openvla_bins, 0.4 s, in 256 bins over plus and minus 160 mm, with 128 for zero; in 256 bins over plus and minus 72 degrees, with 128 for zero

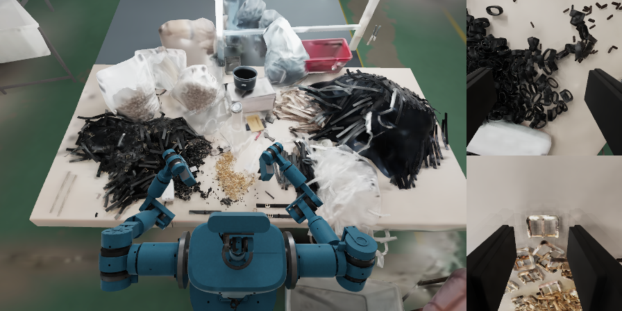R 158 113 1525, -20 51 84, 6 86 -51, 34. L -221 121 1392, 18 42 89, 47 76 -45, 60. Camera 1396, 1 -51 -86

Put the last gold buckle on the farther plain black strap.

127 133 136 129 128 129 55 128 128 128 128 128 128 212
